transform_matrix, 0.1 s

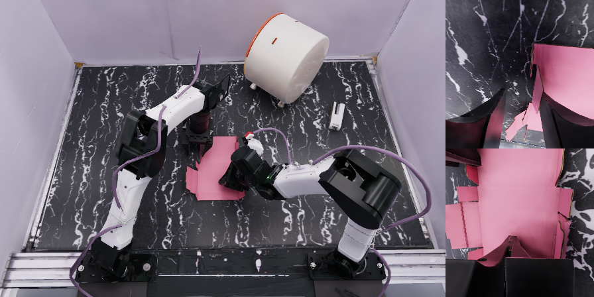R 256 20 18, 54 48 -69, 1 -82 -57, 0. L 360 109 18, 1 15 -99, -1 -99 -15, 42. Camera -183 21 946, 51 0 -86, -1 -100 0
right matrix: 0.841 0.006 0.541 0.256 -0.304 -0.822 0.482 0.020 0.448 -0.569 -0.689 0.018; gripper: 0.000
left matrix: 1.000 -0.005 0.014 0.360 -0.007 -0.989 0.151 0.109 0.013 -0.151 -0.989 0.018; gripper: 0.042

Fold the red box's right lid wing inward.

right matrix: 0.845 -0.007 0.535 0.254 -0.294 -0.841 0.454 0.013 0.447 -0.541 -0.712 0.013
left matrix: 0.999 -0.005 0.036 0.363 -0.011 -0.989 0.150 0.111 0.034 -0.150 -0.988 0.027
